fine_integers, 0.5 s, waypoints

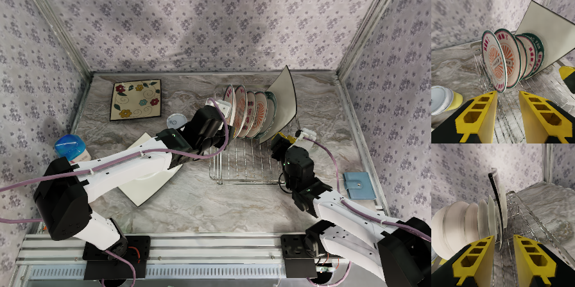R 313 -225 152, 96 -3 -27, -14 -91 -40, 27. L 322 -28 199, 67 -44 -59, -47 -88 12, 31. Camera -111 -4 852, 50 0 -87, -1 -100 -1
31271,-22524,15233,-22688,5206,-17347,2737,32210,-2816,19887,24878,-5452,12057,3080

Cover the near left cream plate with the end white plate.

31394,-22831,16100,-22463,5400,-17832,2800,32212,-2818,19892,24870,-5449,12065,3119
